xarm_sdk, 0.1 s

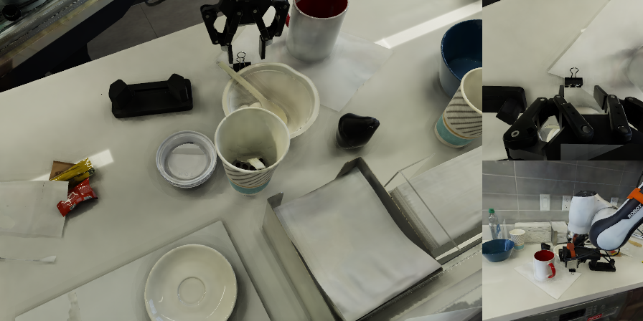R 529 143 40, 15 -12 -98, 62 78 0, 49. Camera 830 -216 543, -30 35 -89, 75 66 1
arm.set_servo_cartesian([528.6, 143.5, 40.1, -179.9, 11.0, 141.5])
arm.set_gripper_position(496)

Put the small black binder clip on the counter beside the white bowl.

arm.set_servo_cartesian([516.3, 146.0, 107.9, -179.7, 10.4, 141.3])
arm.set_gripper_position(491)
